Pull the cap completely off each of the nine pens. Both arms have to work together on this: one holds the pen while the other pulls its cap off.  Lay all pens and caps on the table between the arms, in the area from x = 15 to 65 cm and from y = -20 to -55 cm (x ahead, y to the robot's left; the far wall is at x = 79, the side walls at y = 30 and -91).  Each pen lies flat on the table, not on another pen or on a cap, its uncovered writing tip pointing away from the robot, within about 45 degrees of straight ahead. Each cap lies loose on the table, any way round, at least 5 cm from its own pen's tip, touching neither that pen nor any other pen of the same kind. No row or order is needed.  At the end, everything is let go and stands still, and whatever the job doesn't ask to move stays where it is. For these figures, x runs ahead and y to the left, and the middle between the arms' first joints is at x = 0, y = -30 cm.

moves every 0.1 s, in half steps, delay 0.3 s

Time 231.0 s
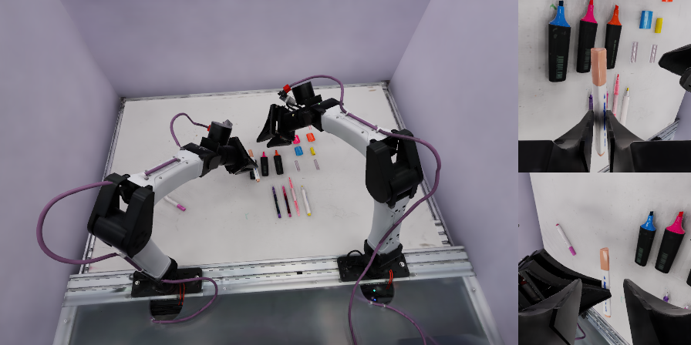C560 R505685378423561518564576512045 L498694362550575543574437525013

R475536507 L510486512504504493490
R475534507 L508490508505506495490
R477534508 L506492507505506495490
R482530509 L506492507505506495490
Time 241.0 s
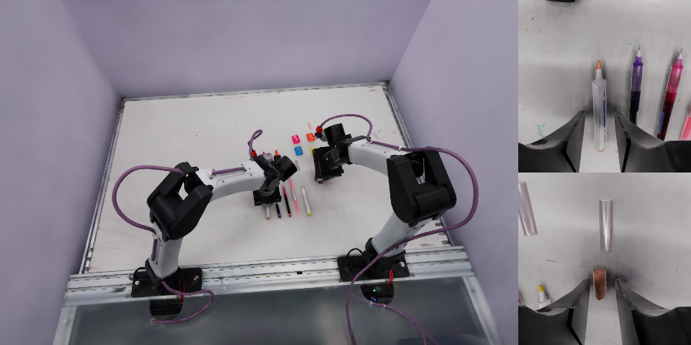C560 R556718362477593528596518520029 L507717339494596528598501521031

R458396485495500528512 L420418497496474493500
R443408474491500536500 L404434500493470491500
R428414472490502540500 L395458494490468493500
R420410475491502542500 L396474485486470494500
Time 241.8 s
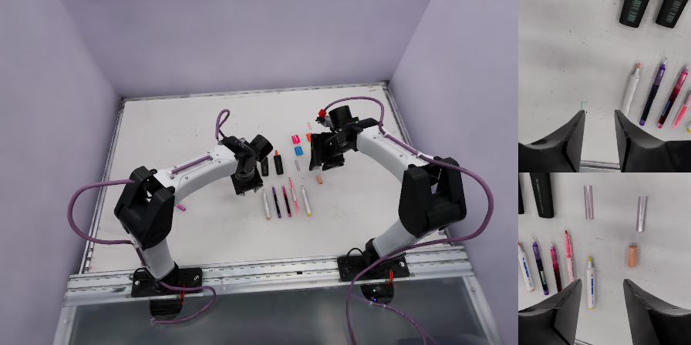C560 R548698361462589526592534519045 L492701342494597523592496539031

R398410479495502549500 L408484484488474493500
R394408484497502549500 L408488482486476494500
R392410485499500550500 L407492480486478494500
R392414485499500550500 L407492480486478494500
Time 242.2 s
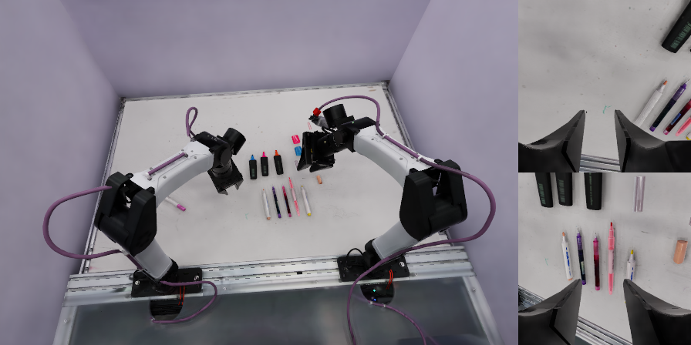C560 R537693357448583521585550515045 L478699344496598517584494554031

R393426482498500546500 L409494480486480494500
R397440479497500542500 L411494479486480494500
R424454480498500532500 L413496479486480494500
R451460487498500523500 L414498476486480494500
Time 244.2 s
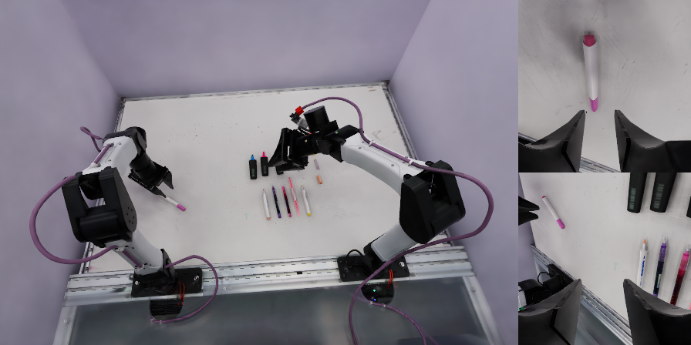C560 R514684354426565520567573511045 L426706346502600498548501588031

R496480499504500505500 L490518486
R496482501 L494512485
R496482501 L498508486
R496482501 L500504484
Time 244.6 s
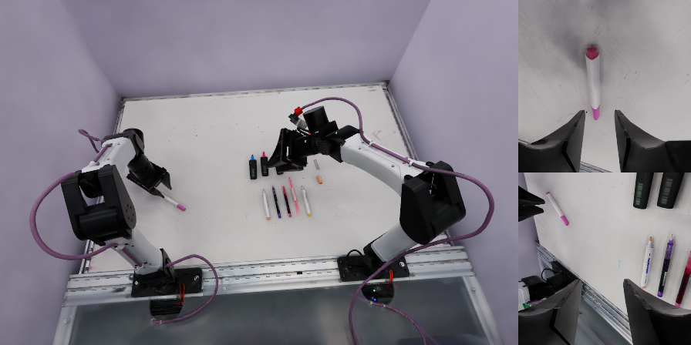C560 R513683353425563519566575511045 L424708346501600498548501587031

R496484501 L501504483
R496484501 L501504481494502500500
R496484501 L501504481494500500500
R496484501 L501504483494500500500
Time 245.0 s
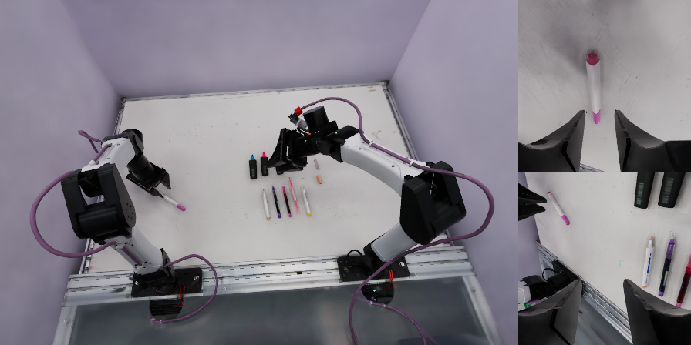C560 R512683353425563519566575510045 L423709347501600498549501587031

R496484501 L503502482493500498500
R496484501 L503502482493500498500
R499488502 L503502482493500498500
R499494502 L503502482493500498500
R499496502 L501502483494500500500
R499498502 L501502483494500500500
L501502483494500500500
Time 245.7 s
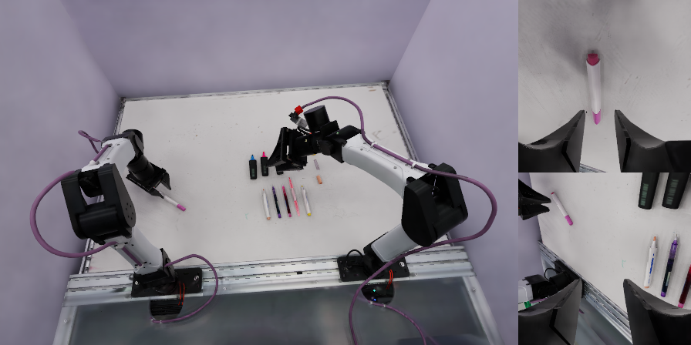C560 R512682353424562519565576512045 L423709347501600498549501587031

L503502482493500498500
L503502482493500498500
L502502485
L503502487
L503502487
L503500487
L503500487
L503500487
L503500487
L503500487
L501500487
L502500491
L500500494
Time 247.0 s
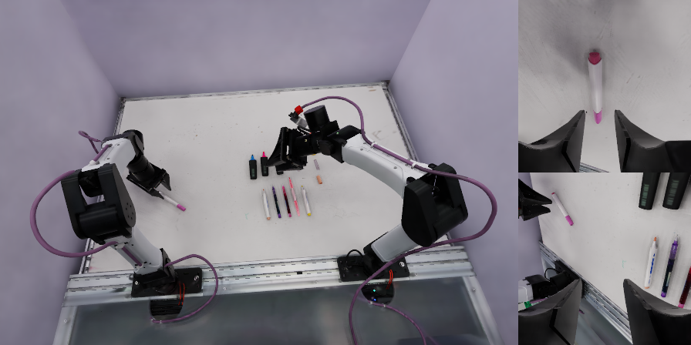C560 R512681353424562520564576512045 L423709346502600497549502587031

hold
hold
hold
L499518496
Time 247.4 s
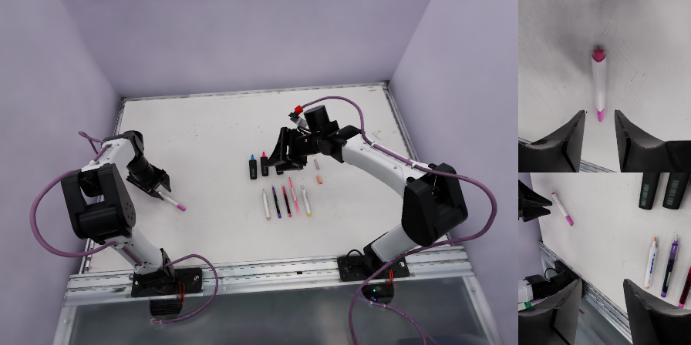C560 R512681353424562520564576512045 L424709345502600496549503587031

L499532496500502500500
L499536498
L496536509
L494530516507502502500
L495526518509502502500
L495520518509502502500
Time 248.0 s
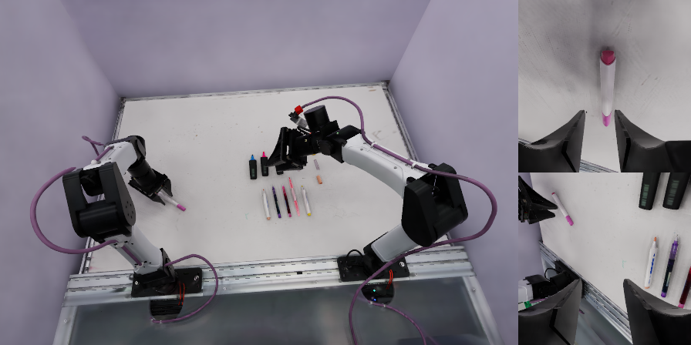C560 R512681353424562520564576512045 L424713342503600492549505587031

L496518516507500502500
L494518516507500502500
L496518514507500502500
L497516513
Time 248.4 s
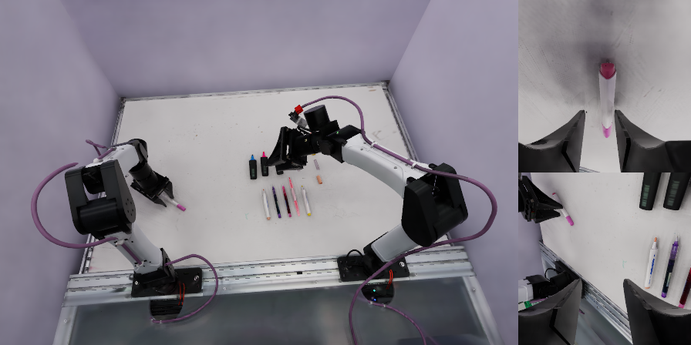C560 R512681353424562520564576512045 L424717342503600493550505587031

L496514514
L496510516
L497508513
L497508513
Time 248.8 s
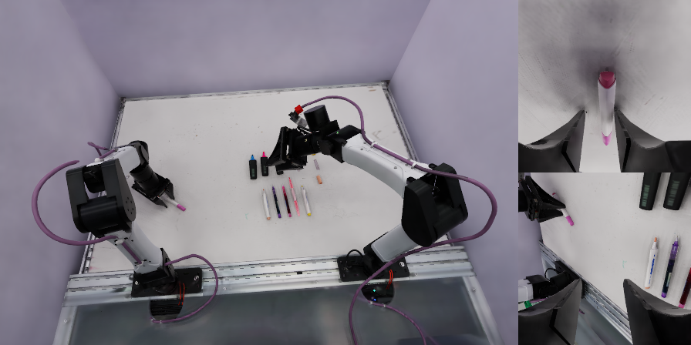C560 R512681353424562520564576512045 L424719342503600494550504587031

L497508513
L497508511
L497508513
L497508511
L497508513
L497508513
L497508513
L497508511
L497508511
L497508511
L497508513
L497508511
L497508511504500501469
L497508511504500501469
L496508507501500502481
L494508502499498504489
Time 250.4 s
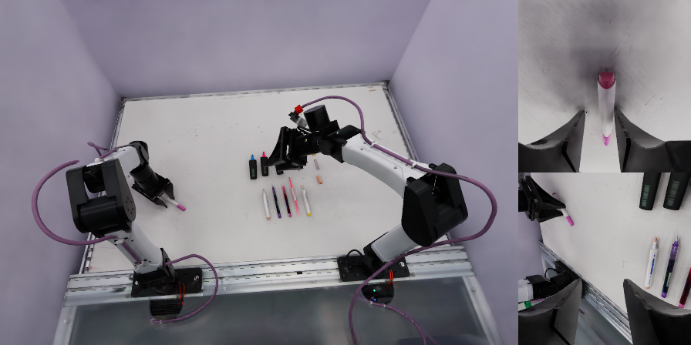C560 R512681353424562520564576512045 L424719343503600494550503586025

L494508502499500504489
L494508502499500504489
L494486502
L494464502
L494434502
L493404504
L510390514
L530390517505498505490
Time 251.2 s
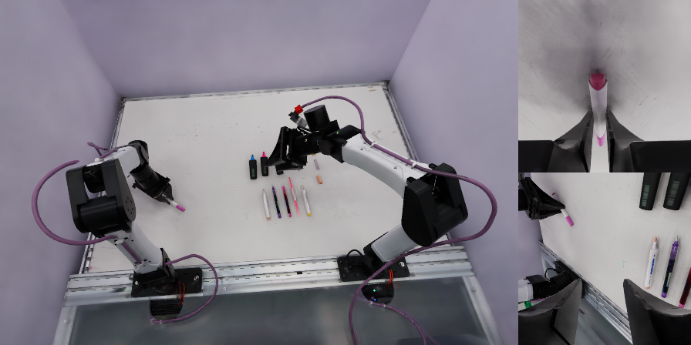C560 R512681353424562520564576512045 L424719343504600495550502586013

L556408515505506496490
L577426516503516487490
L588438519506522478490
L592444524509526473490
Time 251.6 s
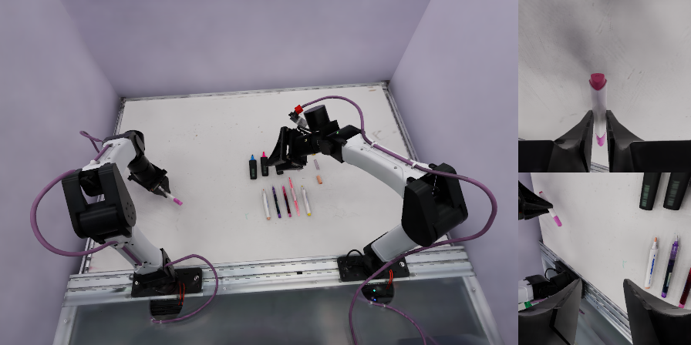C560 R512681353424562520564576512045 L426708346503600496551502586013

L596452525512528470490
L601456526514532467490
L602458530516534467490
L603458535518534468490
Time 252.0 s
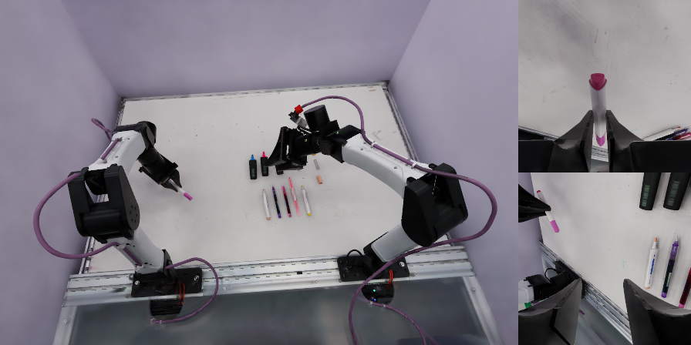C560 R512681353424562520564576512045 L437702348511599497560496580013

L578464532518526474490
L579464536520524474490
L584464539522526473490
L572466536521522478490
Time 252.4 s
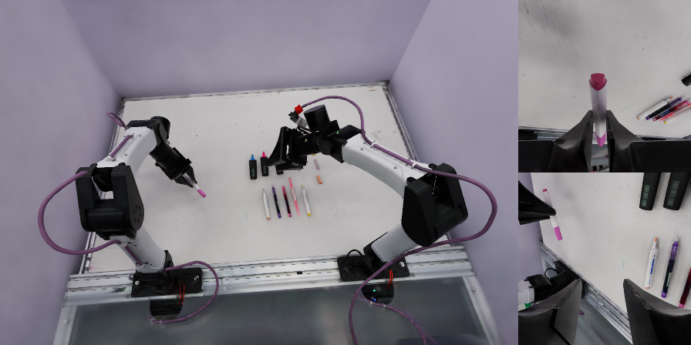C560 R512681353424562520564576512045 L450699350524597498570484570013

L584464539524524475490
L588460540525524472490
L573462538523520477490
L584462541526524474490
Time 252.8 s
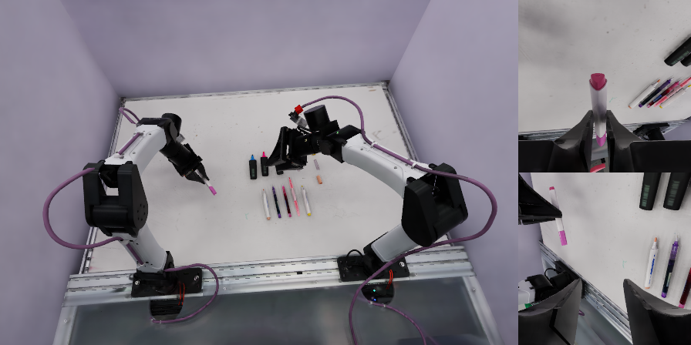C560 R512681353424562520564576512045 L459697352533594500575474561013

L589460542528524473490
L577462537525522476490
L588460540528524473490
L592458541531524470490
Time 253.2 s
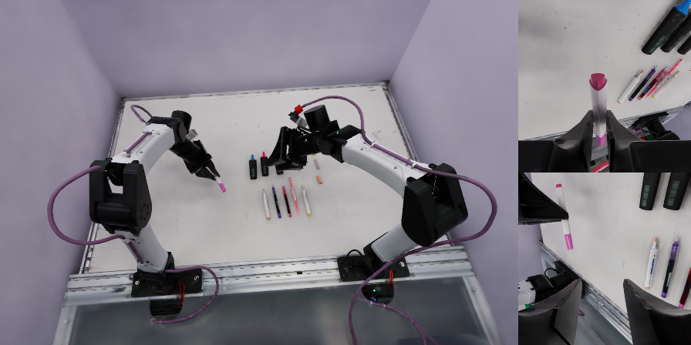C560 R512681353424562520564576512045 L468696354542591503577463552013

L579460538528520473490
R487512497 L589458537531522470490
R476524494 L592456539531522470490
R474526495 L583458537530520473490
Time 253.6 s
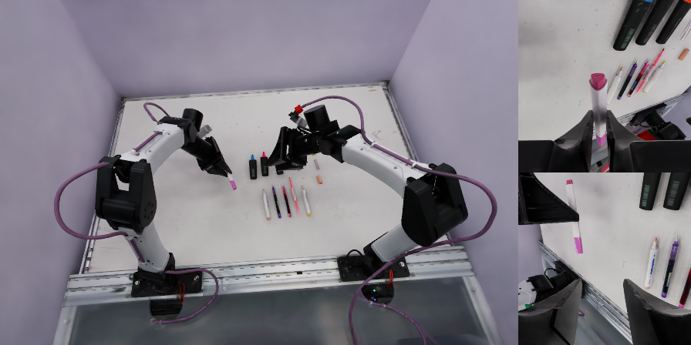C560 R512681353424562520564576512045 L478695357550587505578453541013

R474534495 L582460533523516477490
R481540497 L576460535518510483490
R484544496498504494500 L572460534517506485490
R488546493496504495500 L566460529513504486490
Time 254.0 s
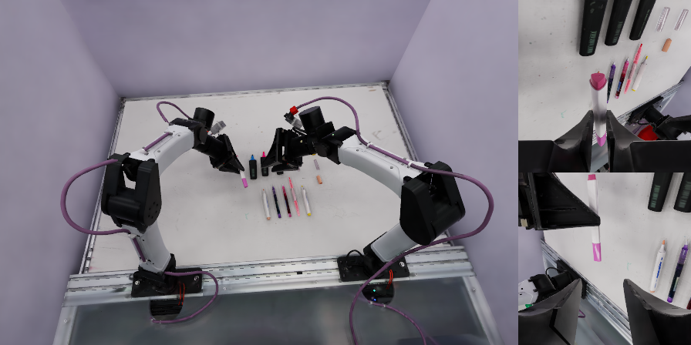C560 R508682352422560519563577514045 L488695359558581508577443530013

R496542495496504495500 L550460523511502487490
R498540494496506495500 L531466520509502489490
R496540495496506495500 L517470516509502489490
R493542491496504493500 L510474514507502490490
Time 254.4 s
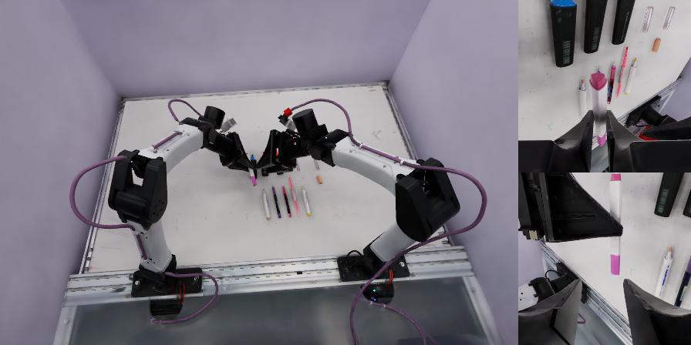C560 R504684352422560519562577515045 L495695361560579509576440525013

R493544490496504493500 L507478510506504490490
R495546491496504493500 L502482508506504490490
R498544492496504495500 L501486504504504493490
R500540494496504495500 L499488504504504493490
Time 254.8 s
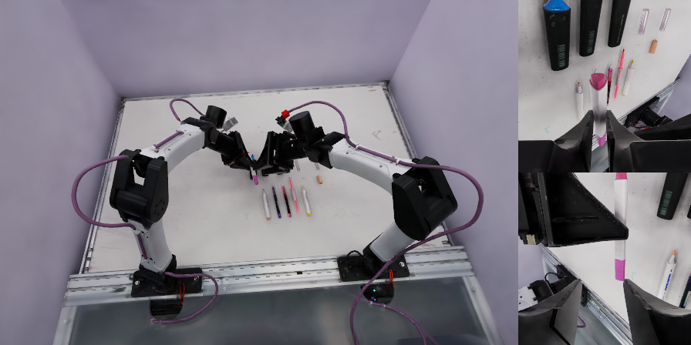C560 R502685352422559519562577515045 L496695362561579509575439524013

R505536495496504495500 L502488501504504493490
R507532494496504495500 L506486500504506493490
R509530493496504493500 L509486502504506493490
R510530493496504493500 L509484504504504493490
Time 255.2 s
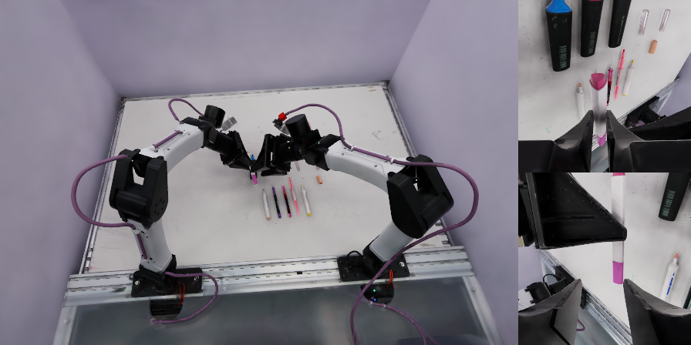C560 R500687352422560519562577515045 L495695362561579509575439524013

R510532491496504493500 L509484504504504493490
R510530491496502493500 L509482504504504493490
R510532491496502493500 L509482504504504493490
R510530491496502493500 L509482504504504493490
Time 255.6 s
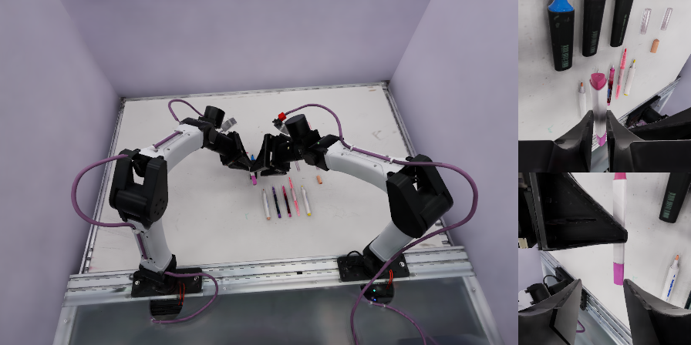C560 R500687352422559520562577515045 L495696362561579509575439524013

R510530491496502493500 L509482504504504493490
R510530491494502493500 L509482504504504493490
R510530491496502493500 L507482504504504493490
R510530491496502493500 L505484505505502495490
R510530491496502493500 L504486507505500496490
R510530491496502493500 L504488507
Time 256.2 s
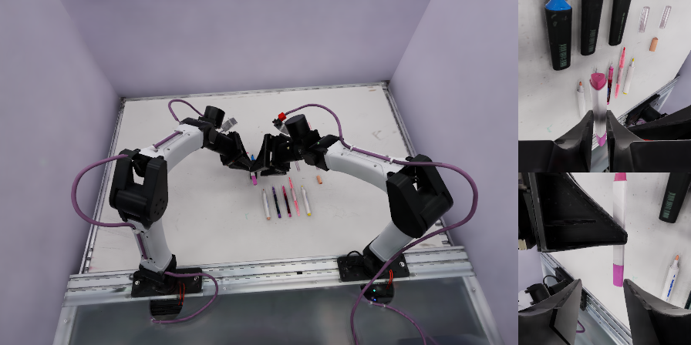C560 R500687352422559520562577515045 L495695362562578508575438523013

R510530491496502493500 L504488507
R510528493496502495500 L502488506
R507520496 L502488506
R504510499 L502490506
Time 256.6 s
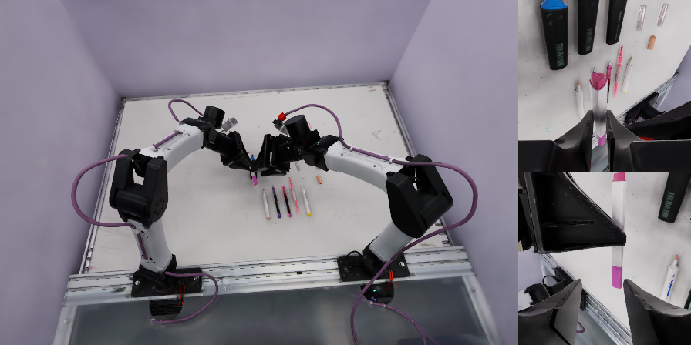C560 R500688352423560520563576514045 L495695362563577508574437523013

L502488506
L502490506
L504490505
L504490505
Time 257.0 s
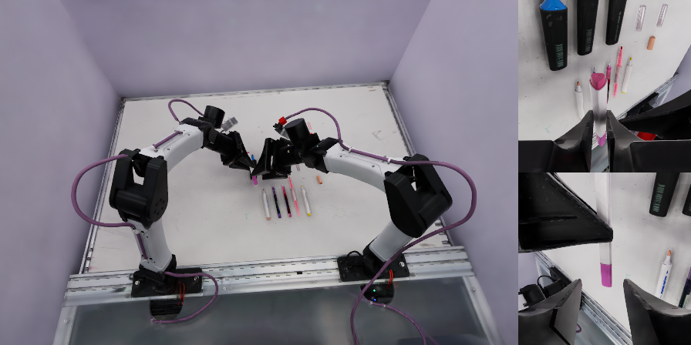C560 R501691351424562519565575513045 L495695362563577508574437522013

L501490504
L501490504
L501490504
L501490504
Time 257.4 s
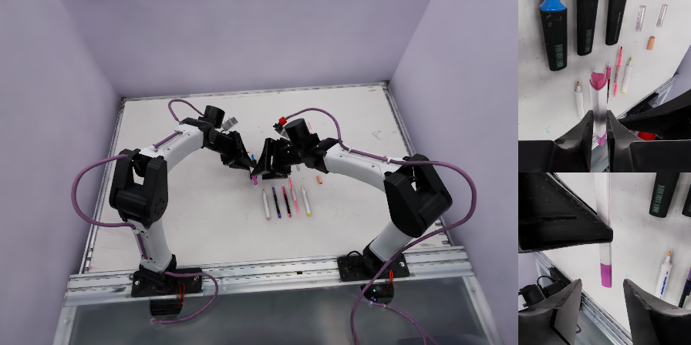C560 R501691351424562520565575513045 L495695362563577508574437522013

R496510493 L501494502
R491520484 L501498502500500500490
R481528483
R471528485
R475514499501502502460
R485508504501502502460
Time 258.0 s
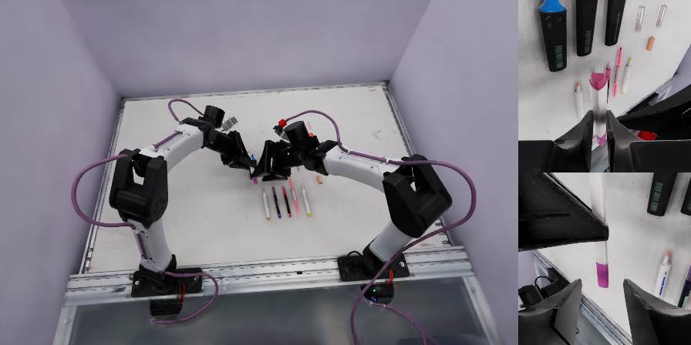C560 R501693349424562519565575513045 L495695362563577509574437522013

R495500505501504502467
R497498505501502502489
R497496505501502502489
R497496505500502500489
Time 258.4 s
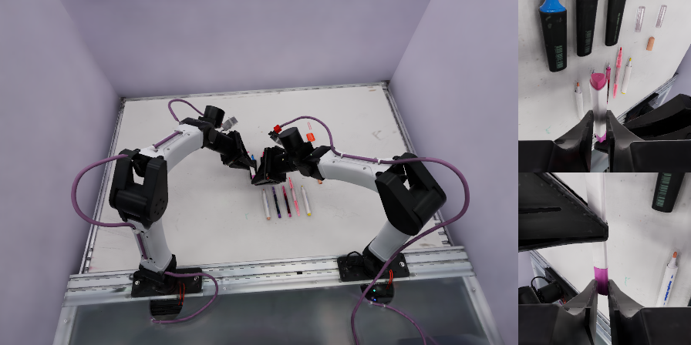C560 R498697348424562519565575513012 L495695362563577509574437522013

R500504485493498498490 L497494518508496500490
R501512466487492497490 L492490538515494502490
R505520445478488494490 L488486560526490503490
R508526423471482492490 L481480582534486503490
R512532401462478490490 L475472605545482504490
R518538381453472488490 L471464627554478506490
R523542359444468485490 L466454647562474506490
R527538351442468485490 L464446653566472504490
R527518380458480491490 L476462613545482504490
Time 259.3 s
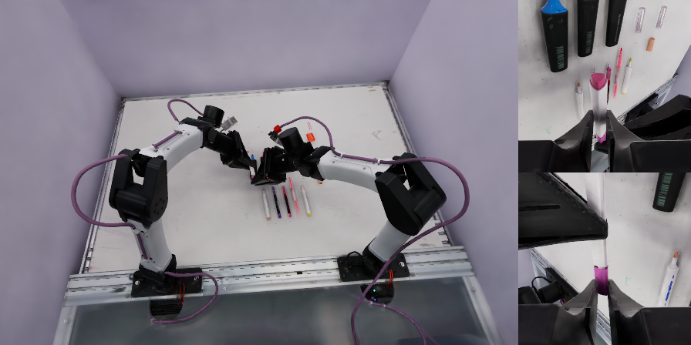C560 R498697346424563517565575512012 L495695364563577511574437522013

R528506392472488495490 L482476584528488505490
R550496419489494489490 L492488540519502515490
R563478451504498484490 L494502500516512529490
R576472491515502481490 L494512464511520540490
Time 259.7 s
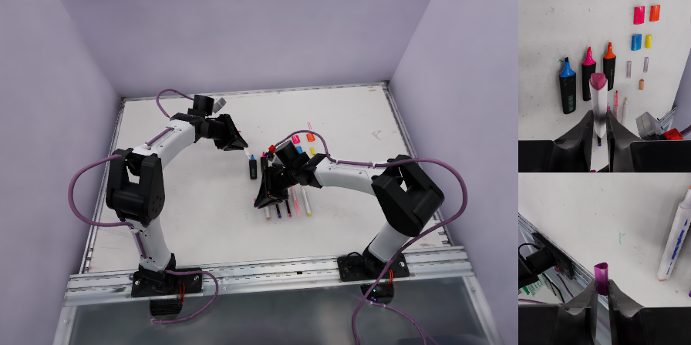C560 R501703328428569494569572505012 L490691381559573534573434515013

R591486506520504474490 L496512443509526547490
R605506510519502465490 L502506433510532549490
R611514512518502462490 L498498432509534547490
R611516510518500460490 L492490436511534547490
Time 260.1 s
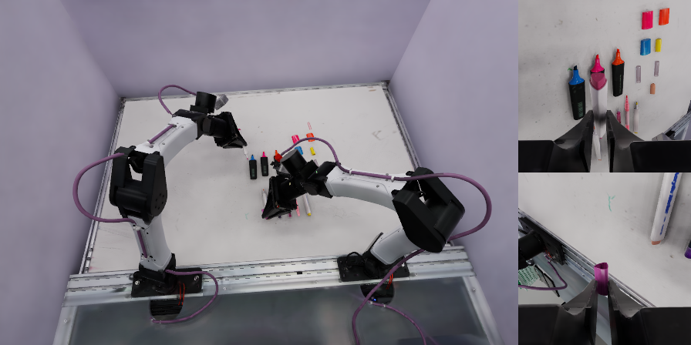C560 R508700321431572494572569507012 L489693381553578533580441508013

R611514510520500459490 L489486439510534545490
R613516510520500459490 L491488438510536545490
R613516510520500461490 L490490436508536543490
R613518510520500461490 L489494437506538542490
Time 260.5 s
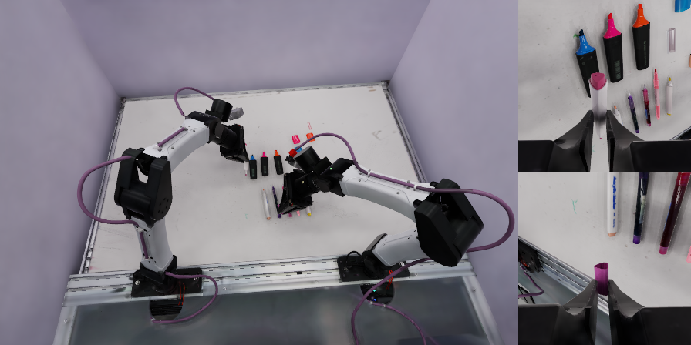C560 R521700325441581505581558512012 L490699369541589522591459494013

R611520510518500462490 L487496439505538540490
R609522511518498460490 L487488462519572538490
R608526513518498460490 L487484483533604535490
R605532512520498459490 L487480499542634532490
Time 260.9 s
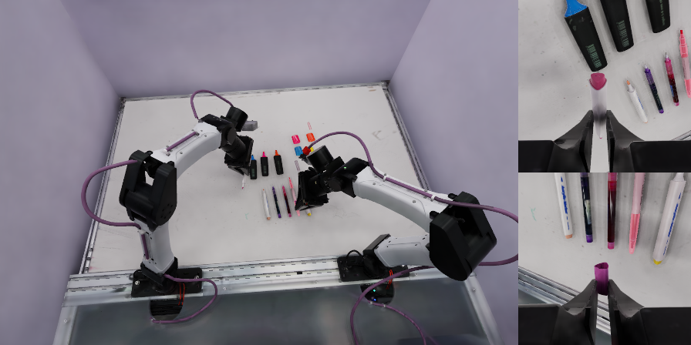C560 R534702328454587516589544516011 L490701358527595513594476476013

R601536513520500461490 L488482508546650531490
R591548512515498471490 L488480510548658530490
R578554518509498481490 L488478510550664530490
R550550517507496490490 L487480506549666528490
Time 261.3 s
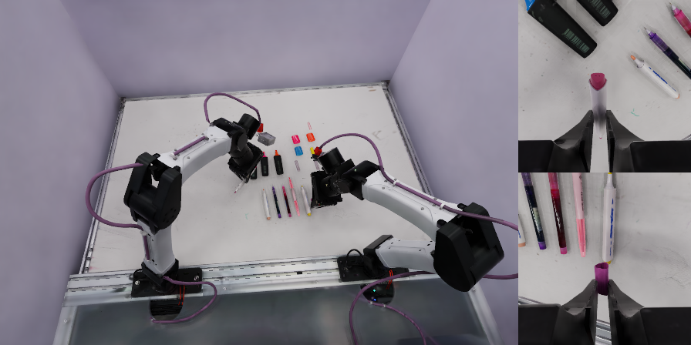C560 R547706331468591525594527519011 L489702353519598511574492434013

R527540515507494494490 L490480509549666528490
R510526512505494496490 L496480514549666528490
R505520511503496497490 L498482515549668528490
R507514509 L502494491533636528490
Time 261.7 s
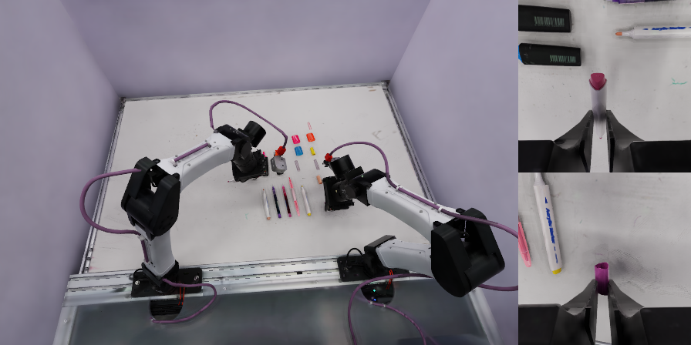C560 R559714332478593529597518517011 L486702355518597513507512401013

R507514504 L503504468519604530490
R509514502 L504516449505574532490
R509514502 L498526434495560535490
R508512500 L487538431488550539490
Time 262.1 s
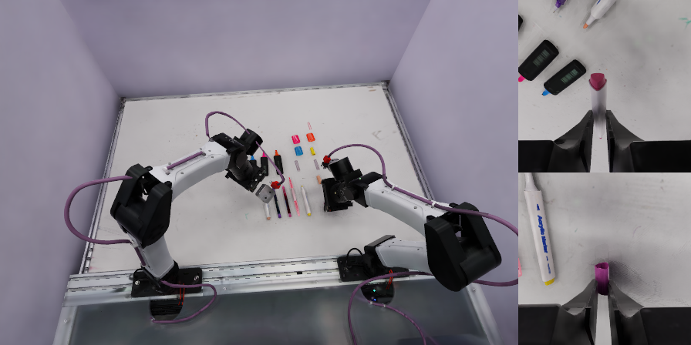C560 R558717333477593530597518519011 L486701357519597515439523424013

R508510500 L478552429484546540490
R508510500 L475566434485534535490
R508510500 L474568443491522527490
R510510497 L472560454495512520490
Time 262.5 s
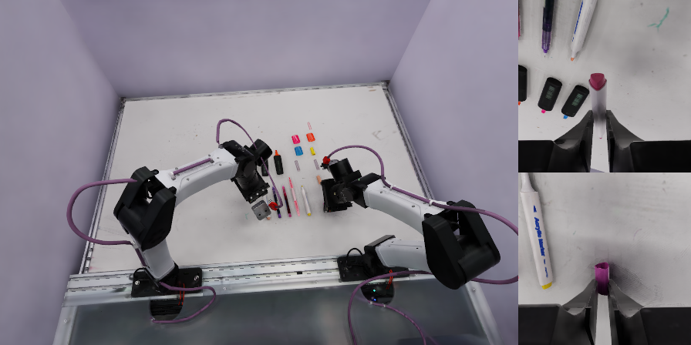C560 R558719333477593530596517520011 L490703351512599509417516447013

R510510497 L480540472500506515490
R511510495 L486534487503504510490
R511510495 L488534493504502507490
R510510493 L485538492502502508490
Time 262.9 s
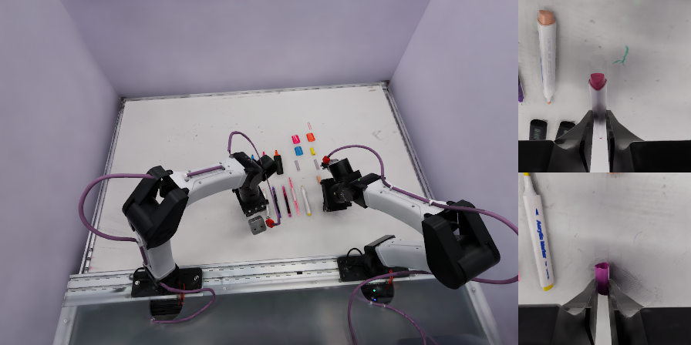C560 R558719334477592531596518520011 L489711343503600502410503457013

R510510493 L485538490503502510490
R510510493 L487534491503502510490
R512510492 L487532491503502510490
R512510492 L485530490502502508490
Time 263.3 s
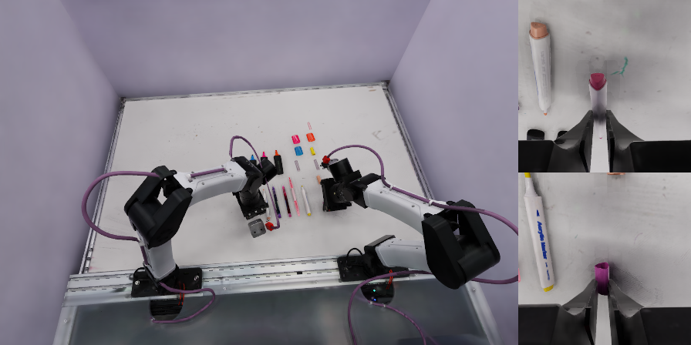C560 R558719334476592531596518520011 L489715342503600502410504457013

R512510492 L485530490502502508490
R512510492 L483524490502500508490
R510510493 L485518490503500510490
R510510493 L483516490501500510490
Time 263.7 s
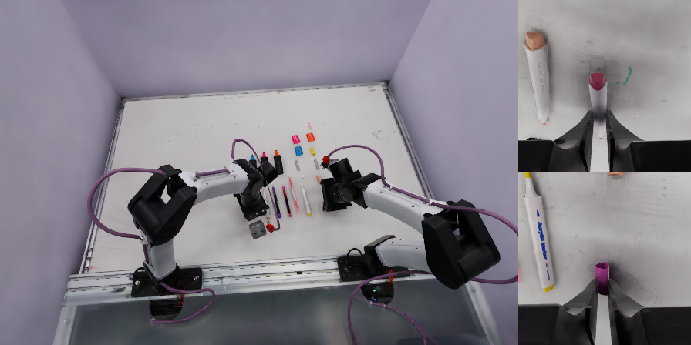C560 R558719334476592532596518520011 L489718342503600502410504457013

R512510492 L482516488501500510490
R512510492 L482516486499500511490
R510510493 L482516486499500511490
R510510493 L482516486499500511490
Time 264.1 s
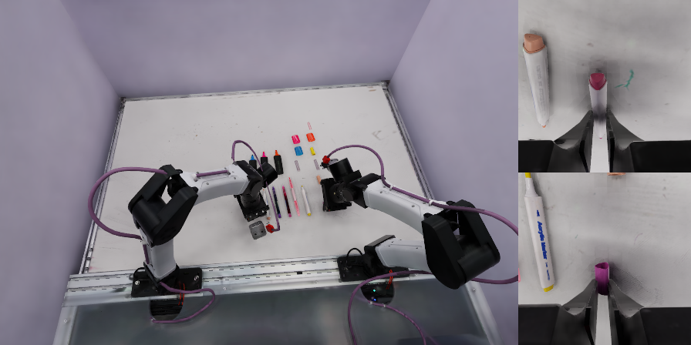C560 R558719334476592531596518520011 L490719343504600503410505458013

R510510493 L482516486499500511490
R512510492 L482516488501500510490
R512510492 L482514488498500509490
R512510492 L482514488498500507490
R510510493 L482512488495498505490
R510510493 L484512488495498505490
R512510492 L484512488495498505490
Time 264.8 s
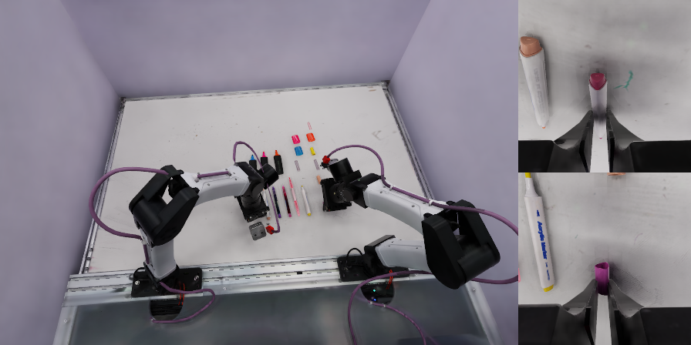C560 R558719334476592531596518520011 L490719343502600505409504459013

R510510493 L484512488495498505490
R510510493 L484512488495498505490
R510510493 L482512488495498505490
R512510492 L484512488495498505490
R509504495 L487504491495498505490
R505496496 L492496494495498505490
R505492496497498497519 L492492494495498505519
R507488496497498497519 L492488494495498505519
R508468498497500497518 L492468494495498505517
R511452495496500495500 L496448495
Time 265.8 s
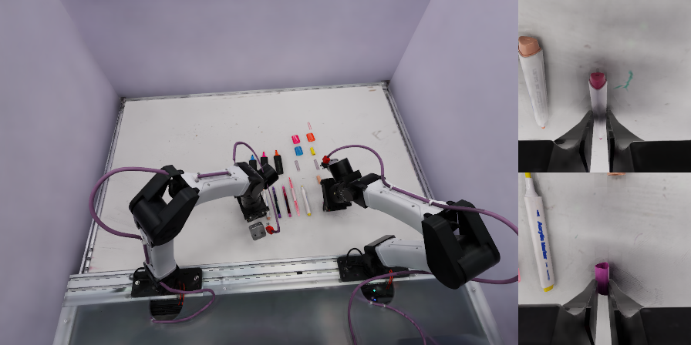C560 R558719334476592531596518520012 L489719343502600505409504459013

R510424497496500495500 L502420501
R505400503 L508396508
R509392504506494498500 L508390512502486485500
R518396497508486500500 L502392514502474477500
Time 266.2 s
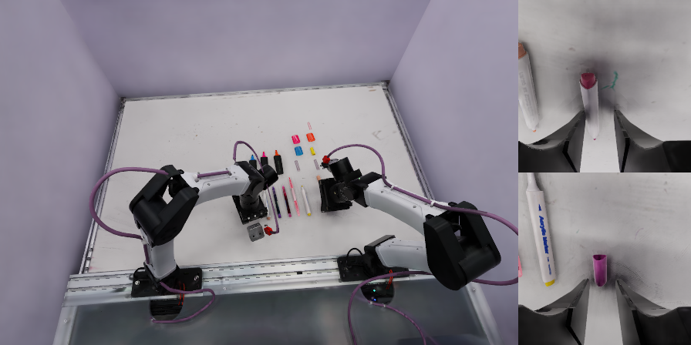C560 R558716333476592530596518521029 L487718341497600501409498459030

R529404494511482501500 L494400522499462467500
R532406495511478503500 L490408532498456463500
R529404498512474505500 L493416541496454462500
R523402500514470506500 L497418542495456460500
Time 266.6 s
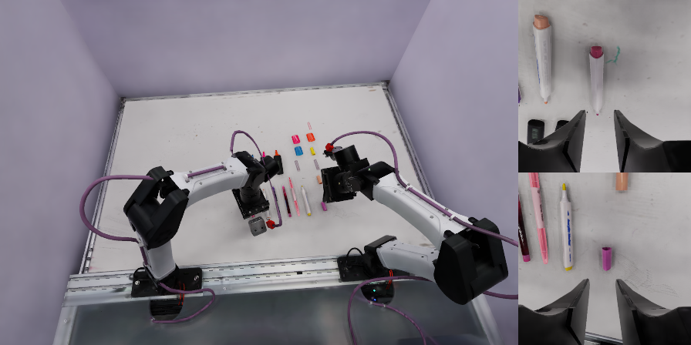C560 R558702336475590535596518524029 L488708342500600500411501454030

R521402500515468508500 L500420544493456460500
R521402500517468508500 L498420546493456458500
R520402498517468510500 L498418546493456458500
R518402499519468509500 L498420546490458457500
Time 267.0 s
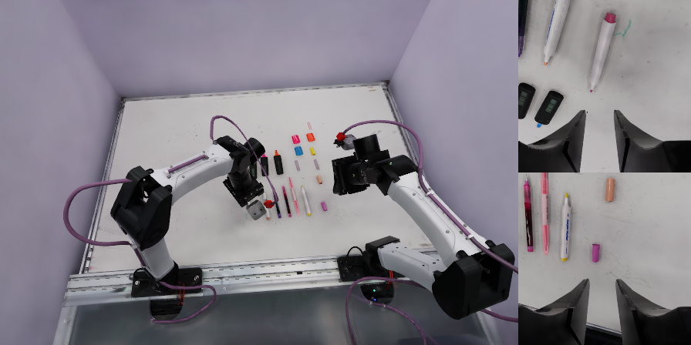C560 R564690339470586541593517532029 L484702347514599498424509435030

R518402497521468509500 L498422546488460458500
R514402498521466509500 L498424546486460458500
R513402496523466508500 L498430546482460459500
R512402499522466511500 L498440544478462460500
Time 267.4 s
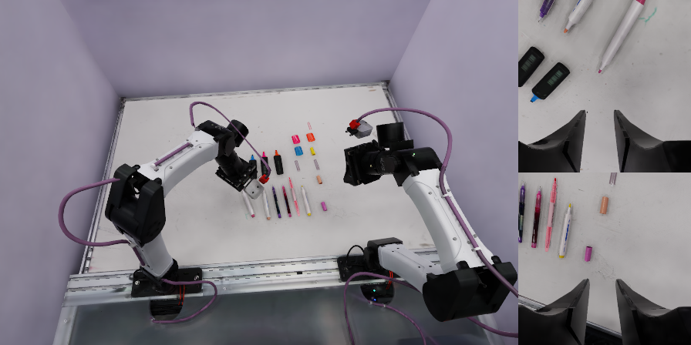C560 R569678343464581546589516542029 L480696353529596497442515420030

R510406497522468511500 L497444542475462461500
R508406498522468511500 L497442542474464459500
R503410495522468511500 L499438540475466461500
R500416492521470509500 L501438533478472465500
